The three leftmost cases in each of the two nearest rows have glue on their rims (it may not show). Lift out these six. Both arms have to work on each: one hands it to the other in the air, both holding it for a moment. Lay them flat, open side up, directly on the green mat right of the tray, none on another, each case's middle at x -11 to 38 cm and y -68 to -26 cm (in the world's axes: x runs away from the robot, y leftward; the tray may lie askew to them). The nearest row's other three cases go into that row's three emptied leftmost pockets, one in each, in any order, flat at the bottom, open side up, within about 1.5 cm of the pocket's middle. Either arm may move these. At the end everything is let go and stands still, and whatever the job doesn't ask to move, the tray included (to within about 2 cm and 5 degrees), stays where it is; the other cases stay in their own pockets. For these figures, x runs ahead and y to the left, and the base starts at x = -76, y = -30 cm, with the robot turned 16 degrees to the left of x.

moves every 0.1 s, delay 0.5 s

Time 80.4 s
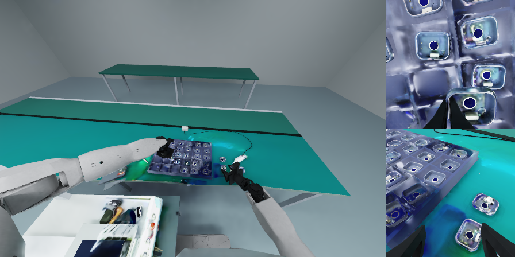C544 R552668332454541579587501550057e604642184 L458671352505598518596500473004e383582270 E500544

R470493503502488500500 L539491498501506499497
R470495505501488500500 L539495494500506499497
R472495506501488500500 L536496493500506500497
R483494507502493500500 L525497495500504500497
R487496509502495499500 L520497497500503499497
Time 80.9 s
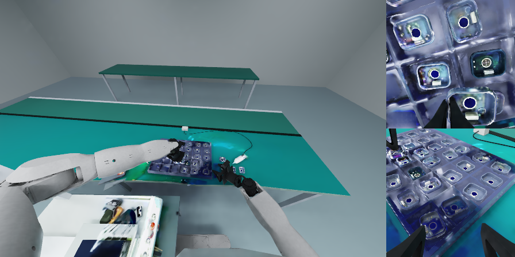C544 R535666330437540566573501569057e608642193 L476672347506599515593500463004e390583277 E500544

R486498509502495500500 L517497497500503500497e509495510
R485501507501495500500 L515497498500503500497e509493511
R489499508501497500500 L516495500
R491496507502497500500 L515494502501502499497
R490497505501497501500 L511497500
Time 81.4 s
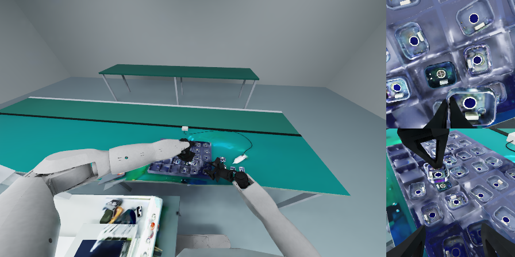C544 R522664332426540554559501581057e608643204 L492669345508598515590499456004e398585283 E500544

R491498504e493503507 L508498499
R492498505501498501500 L508498499501501500497
R491498504501497500500 L508498499
R493498504 L508498499500502500497
R496497504 L505498500
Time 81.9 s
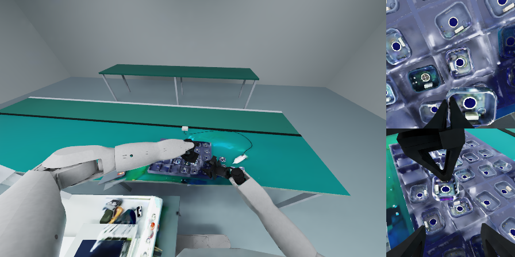C544 R517666334423541549554501584057e607643210 L498669344509599515588499452004e402584287 E500544

R497498501 L502498501
R498499500
R498499500
R498498500
R498498500
